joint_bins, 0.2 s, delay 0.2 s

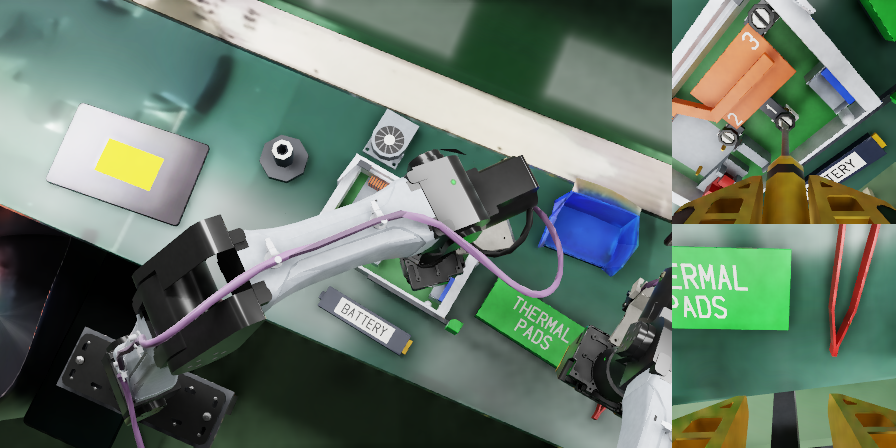R joints -8 80 56 -66 0 0, 220 -262 102, 0 0 -100, -14 -99 0, 36. L joints -42 113 92 -69 1 10, 277 -24 100, 0 -1 -100, -80 -61 1, 19. Camera 57 -7 1064, 22 9 -97, 39 -92 0

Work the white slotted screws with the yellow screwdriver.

128 128 128 128 128 128 98 129 128 127 128 128 129 14
